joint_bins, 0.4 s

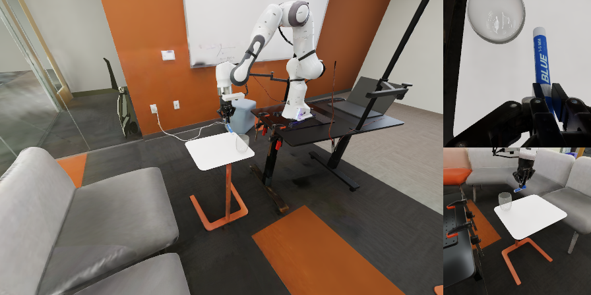R joints 4 20 -4 -129 24 145 57, 527 24 202, -4 22 -97, 98 20 1, 15. Camera 884 961 691, -26 -78 -57, -95 32 0

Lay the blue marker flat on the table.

73 178 146 173 184 94 82 1
